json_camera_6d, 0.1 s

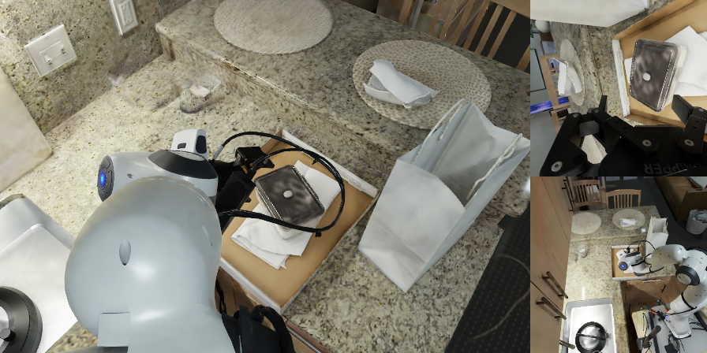R -10 9 880, 65 2 76, -51 75 42, 89. Camera 804, 0 -60 -80
{"arm": {"position": [-0.010, 0.009, 0.880], "rotation": [0.563, 0.661, -0.497, -0.512, 0.750, 0.418], "gripper": 0.089}}

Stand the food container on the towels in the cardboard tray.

{"done": true}
